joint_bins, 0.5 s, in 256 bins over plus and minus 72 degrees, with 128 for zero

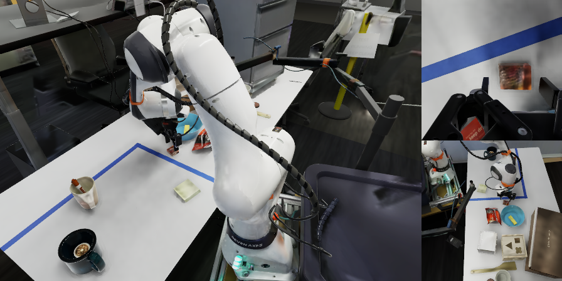R joints -19 34 -25 -121 28 149 61, 407 395 47, 0 0 -100, 59 80 -1, 70. Camera -412 -4 797, 75 20 -63, 26 -97 0

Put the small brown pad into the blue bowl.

127 131 129 129 129 129 127 200
